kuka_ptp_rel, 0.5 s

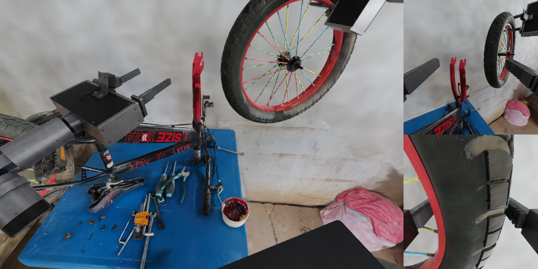R joints 82 50 -64 -92 67 28 -1, 634 -525 739, 100 -9 -2, -1 -31 95, 66. L joints -133 -87 153 -119 6 44 -42, 565 -44 581, 57 -81 12, -81 -58 -1, 91. Torso joints 655. Base. Head -19 38. Camera 135 -19 748, 74 -26 -62, -32 -95 0

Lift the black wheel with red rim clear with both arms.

R: PTP_REL {A1 -13.61, A2 7.53, A3 4.51, A4 13.01, A5 -6.35, A6 7.96, A7 7.36}
R: GRIP(40.1)
L: PTP_REL {A1 -6.54, A2 -2.18, A3 -4.84, A4 5.70, A5 -8.93, A6 4.40, A7 3.31}
L: GRIP(91.8)
SET_base({forward 0.0, left 0.0, turn_left -0.07})
